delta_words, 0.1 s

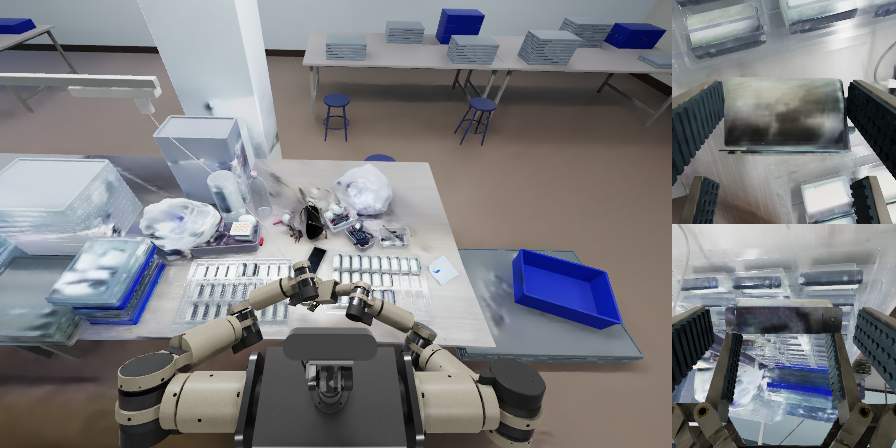R -110 1050 515, -68 69 25, -21 13 -97, 75. L -151 1060 526, -17 97 17, 22 -14 97, 68. Camera 1184, 1 76 65, 100 -2 0

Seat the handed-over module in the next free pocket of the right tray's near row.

R left 9 down 9 away 3 tipaway 0 open 1 L right 0 tipaway 0 close 11
